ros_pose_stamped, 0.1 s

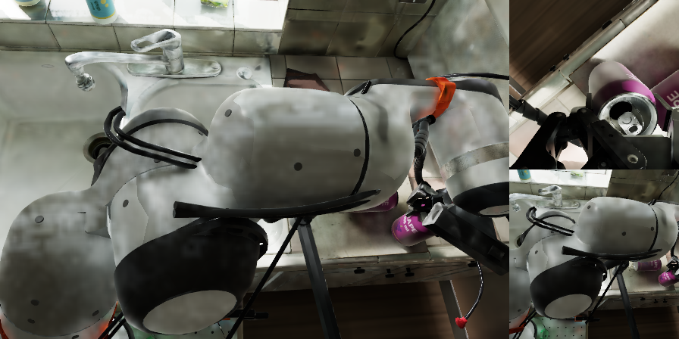R 221 -637 106, 0 0 -100, 60 80 0, 63. Camera 29 -212 740, 42 -11 -90, -1 -99 11
pose: {position: {x: 0.2213, y: -0.6365, z: 0.1059}, orientation: {x: -0.315, y: -0.949, z: -0.002, w: 0.001}}
gripper: {position: 0.0631}

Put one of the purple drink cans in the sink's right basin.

pose: {position: {x: 0.2223, y: -0.6373, z: 0.1221}, orientation: {x: -0.316, y: -0.949, z: -0.001, w: 0.002}}
gripper: {position: 0.0636}
